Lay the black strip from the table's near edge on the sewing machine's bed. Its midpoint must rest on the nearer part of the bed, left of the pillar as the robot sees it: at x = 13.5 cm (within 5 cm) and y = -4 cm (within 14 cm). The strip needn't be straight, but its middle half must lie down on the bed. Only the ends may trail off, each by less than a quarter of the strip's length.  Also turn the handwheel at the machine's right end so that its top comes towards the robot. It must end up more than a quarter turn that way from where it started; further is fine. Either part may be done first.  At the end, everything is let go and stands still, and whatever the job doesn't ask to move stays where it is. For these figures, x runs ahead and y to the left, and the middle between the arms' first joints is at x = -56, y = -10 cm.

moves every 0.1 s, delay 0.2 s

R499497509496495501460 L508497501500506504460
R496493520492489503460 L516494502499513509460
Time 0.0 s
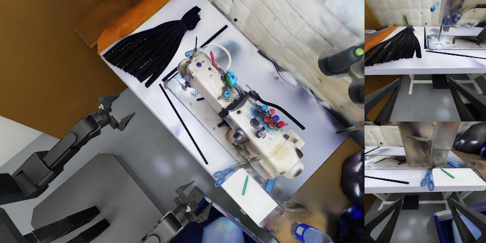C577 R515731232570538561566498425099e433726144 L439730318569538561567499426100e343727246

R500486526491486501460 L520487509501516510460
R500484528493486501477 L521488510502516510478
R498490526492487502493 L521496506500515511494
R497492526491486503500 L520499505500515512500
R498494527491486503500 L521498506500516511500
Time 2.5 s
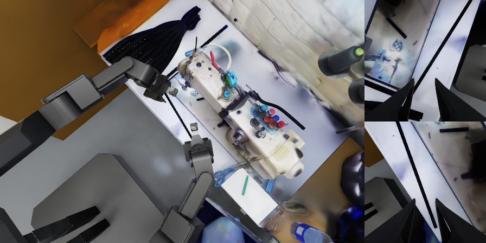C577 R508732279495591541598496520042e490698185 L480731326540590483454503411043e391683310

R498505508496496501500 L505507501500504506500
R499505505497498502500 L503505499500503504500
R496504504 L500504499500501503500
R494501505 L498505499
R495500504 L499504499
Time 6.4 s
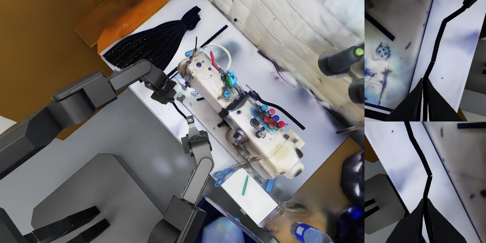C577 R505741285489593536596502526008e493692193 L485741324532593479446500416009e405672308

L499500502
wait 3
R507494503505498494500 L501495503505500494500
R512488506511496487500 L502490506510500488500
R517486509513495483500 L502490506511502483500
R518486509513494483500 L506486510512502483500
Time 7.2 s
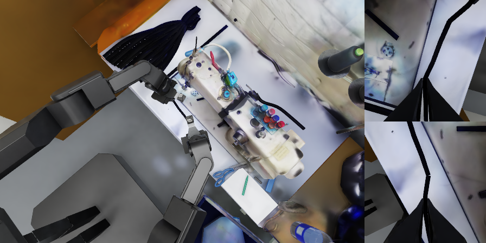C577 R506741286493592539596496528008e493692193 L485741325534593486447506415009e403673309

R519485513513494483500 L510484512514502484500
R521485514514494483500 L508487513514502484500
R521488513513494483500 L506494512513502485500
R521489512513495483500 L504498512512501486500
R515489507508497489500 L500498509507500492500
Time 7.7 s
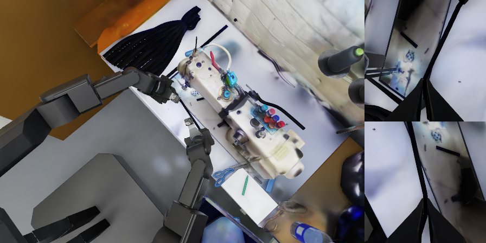C577 R514740292512581558588464531008e495691189 L490736330561580503453539421009e389683310

R513491506507497491500 L500499507507501493500
R516490509509496489500 L503497511509500491500
R515492508507497489500 L501500508507500492500
R513494503504499493500 L499502504504501496500
R511494503504499495500 L499501505504501497500
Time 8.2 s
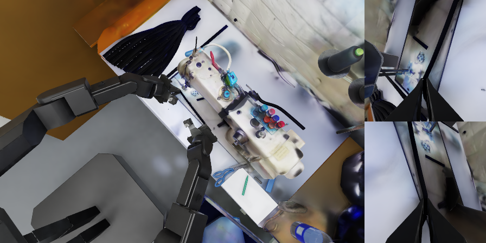C577 R519738297522567571577444529008e496690189 L493736334573566514461558428009e385686310

R511493505505498494500 L501498508505500495500
R511495505504498493500 L499501506504499495500
R512495506504498493500 L498504505504500496500
R511494507505499493500 L499503505504500496500
R510494506504499494500 L500500507504500496500
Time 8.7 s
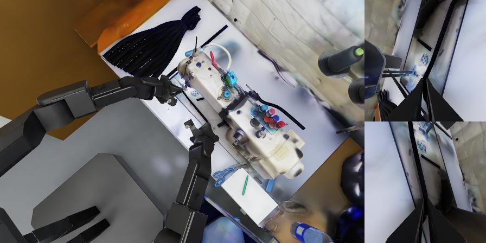C577 R523739299526560576571435527008e496690190 L495736335579558518466566433009e384688309

R506495503502499497500 L498501507503499498500
R505495502 L497504504
R504494502 L497504503
R505495501 L497502504
R504494501 L497502504
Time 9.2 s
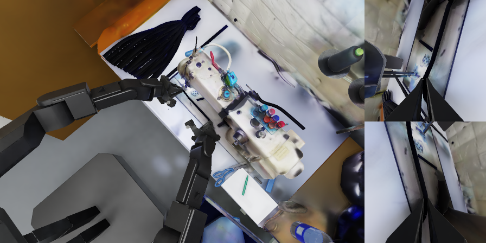C577 R524739301528555579568431525008e495690191 L495736336582553519469571436009e384689308

R504494501 L497502504
R504494501 L498501503
R504495501 L498502503
R503497500 L498501503
R502499499 L498501503
R502500499 L498501502
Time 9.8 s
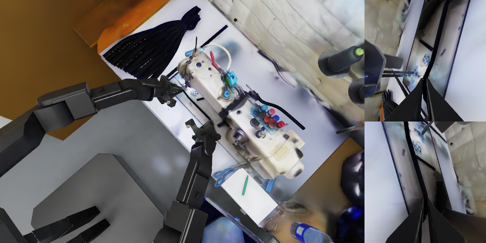C577 R525738301528555579567430525008e496689191 L495736336582553520469571436009e384689308

R502500499 L498501502
R502500498 L498501502
R502500499 L498501502
R502500499 L498500502
R502500499 L498501502
R502500499 L499500502
R502500499 L499500502
R502500498 L499500502
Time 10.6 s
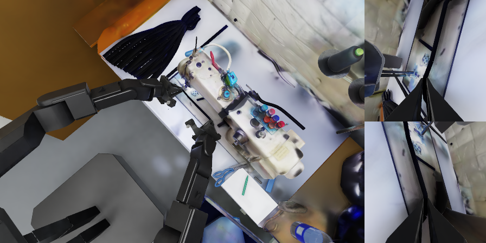C577 R525738301528555579567430525008e496689191 L495736336582554520469571436009e384689308

R502500498 L499500502
R502500499 L499500502
R502500499500500499514 L499500502500500501514
R502500499500500499514 L499500502500500501514
R500501499500500501510 L501497501500500499510
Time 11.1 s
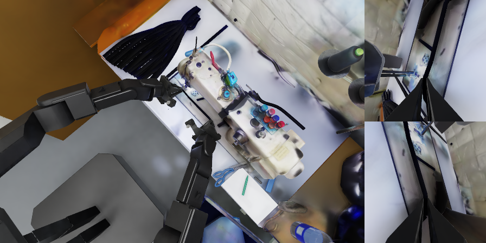C577 R525738301528554579567430525010e496689191 L495737336582554520469571436011e384689308

R494499504 L507493493
R491497507 L509494490499502498500
R492497506 L507496492
R491489493500498500500 L503493492
R489481481 L499492492
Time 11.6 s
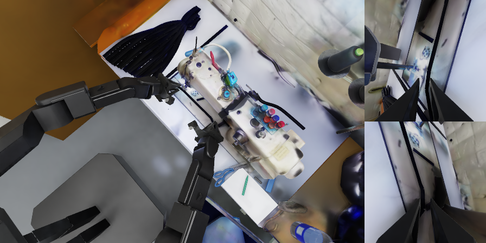C577 R528738299530555578566429524021e497689189 L492738339580555522469570436022e383689309

R491473471500497498500 L495492493
R497486476 L493498498
R498485478 L490498502
R496482476500498501500 L490496502
R500478467499498499500 L490494499
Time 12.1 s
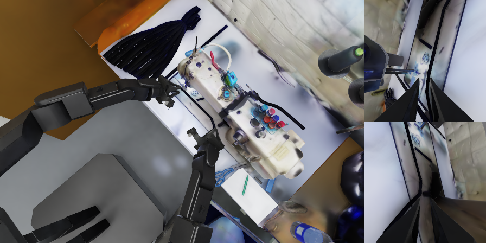C577 R527731291530557576565429528021e500688179 L493735336581554521468571437022e381689309

R506485476 L491497500
R504485479500498499500 L491497500
R500484477499497500500 L491496500
R508478468 L490494500
R511485475 L492496501
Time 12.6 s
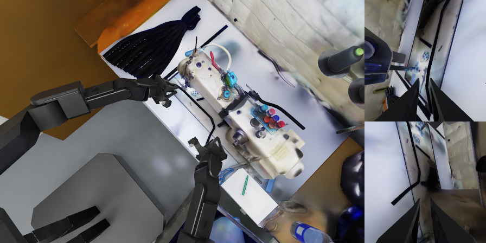C577 R528724280528559576563429531021e503686168 L490733335581554521468571437022e378690310

R508487478499499499500 L492497501
R504486478498497500500 L492497500
R513478470 L490496500
R515483477 L492498501
R514481481500499498500 L493497501
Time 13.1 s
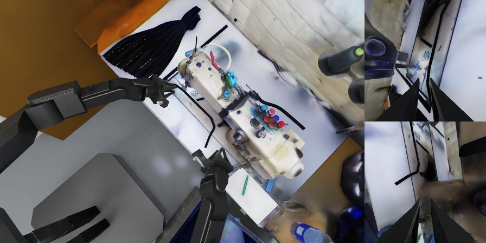C577 R532718268527561574563430534021e506681158 L488731335581554521469571437022e374690310

R510479483499497499500 L492496500
R518475474499498498500 L491495500
R517480479 L492497501
R516482481499500498540 L493497501
R513482483499498499540 L493496500
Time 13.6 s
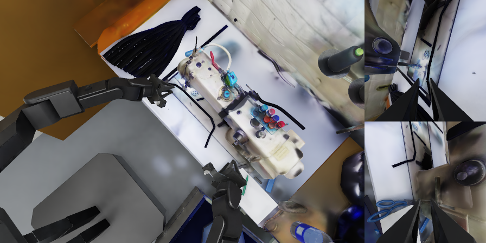C577 R541711256528562573561430537021e508674148 L486729334581554521469571437022e372690311

R522477477499499498540e503484484 L491496500
R520484479499501498540 L493498501
R520485483500501498533 L493498501
R523486481498499499517 L493497500
R533482474497501498500 L492496501
